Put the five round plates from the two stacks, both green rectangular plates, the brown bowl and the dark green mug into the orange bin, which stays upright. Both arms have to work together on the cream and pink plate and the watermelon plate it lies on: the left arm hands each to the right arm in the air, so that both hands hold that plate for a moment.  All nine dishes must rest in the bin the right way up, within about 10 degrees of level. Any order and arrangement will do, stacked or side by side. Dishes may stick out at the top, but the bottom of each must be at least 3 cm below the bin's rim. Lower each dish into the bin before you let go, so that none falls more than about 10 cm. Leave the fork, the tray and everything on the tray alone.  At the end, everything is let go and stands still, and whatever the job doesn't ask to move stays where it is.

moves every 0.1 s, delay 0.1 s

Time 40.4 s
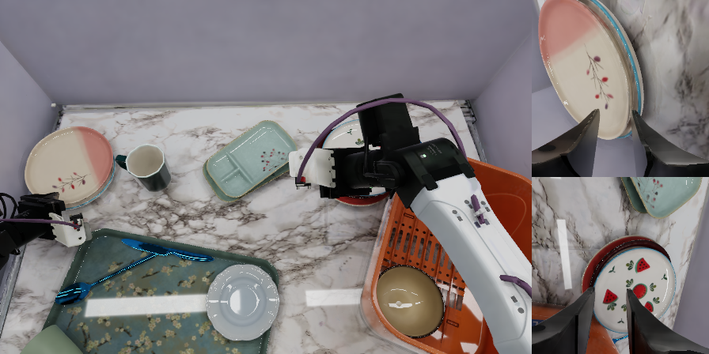C563 R529652328452582533488457589031 L382682327528564571502574433032

R464520530518476496500
R464524528517477496500
R464526526516478496500
R472519520513483497500
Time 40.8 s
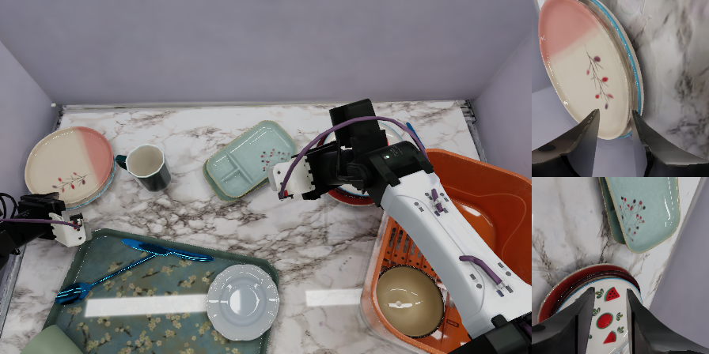C563 R518659335447579533467446577031 L382682327528564571502574433032

R473521518511484498500
R475521517510486498500
R478518516509488499500
R479518514508490499500
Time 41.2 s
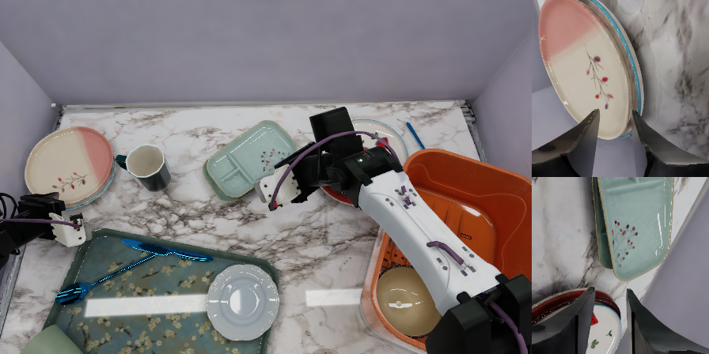C563 R511668339445578530455442568031 L382682327528564571502574433032

R482512513508492499500
R484507514508493500500
R487507513506495500500
R490507512505496500500
